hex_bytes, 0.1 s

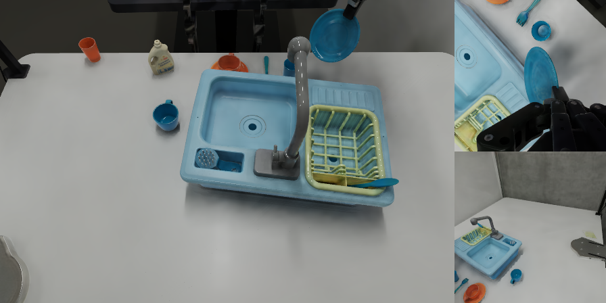R 235 371 492, -16 98 -9, 75 19 63, 2. Camera 590, 0 89 46, 100 0 0

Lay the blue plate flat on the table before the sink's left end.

80586285A8688368C6FF8
